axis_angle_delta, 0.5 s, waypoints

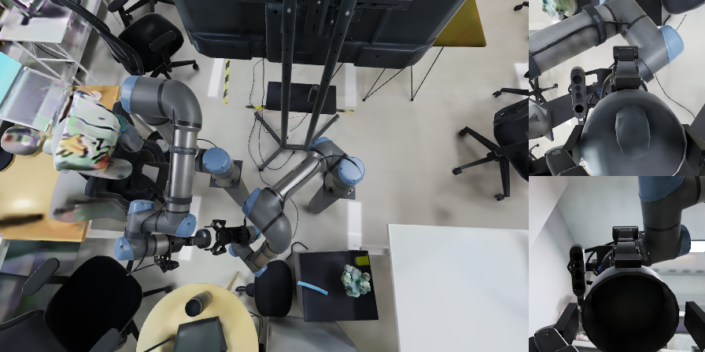R -347 296 1051, -18 59 79, 98 13 12, 87. L -350 302 1054, 18 -60 -78, -4 79 -61, 80. Camera -348 -3 2055, 28 8 -96, 10 -99 -5

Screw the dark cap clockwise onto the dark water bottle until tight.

right position: 0.6 -2.4 -3.6; rotation: -0.40 -0.79 0.47 0.6; gripper: 8.8
left position: 0.0 0.0 0.0; rotation: -0.98 -0.19 0.06 0.1; gripper: 5.5
